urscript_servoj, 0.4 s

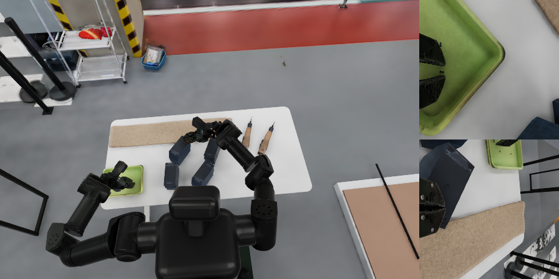R joints -57 -14 54 -59 -18 22 53, 589 75 123, 14 79 -60, 99 -17 1, 0. L joints 8 64 -5 -108 27 45 -37, 390 387 16, 33 -32 -89, -70 -72 0, 16. Camera -157 -48 1408, 50 -2 -87, -6 -100 -2
servoj([-1.0000, -0.2439, 0.9423, -1.0214, -0.3109, 0.3842, 0.9170]) # right
rq_move(255) # right
servoj([0.1467, 1.1234, -0.0907, -1.8907, 0.4643, 0.7890, -0.6517]) # left
rq_move(212) # left

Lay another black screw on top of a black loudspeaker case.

servoj([-1.0003, -0.2439, 0.9447, -1.0163, -0.3103, 0.3867, 0.9205]) # right
servoj([0.1532, 1.1199, -0.0832, -1.8956, 0.4674, 0.7891, -0.6476]) # left
rq_move(255) # left
